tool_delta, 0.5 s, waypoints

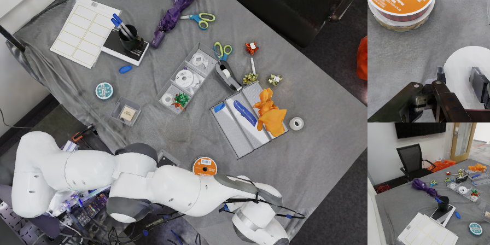R 221 1285 27, -22 82 52, 88 -6 47, 36. Camera 1351, 0 97 23, 100 0 0

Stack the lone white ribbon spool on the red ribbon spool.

R576454490518501474464
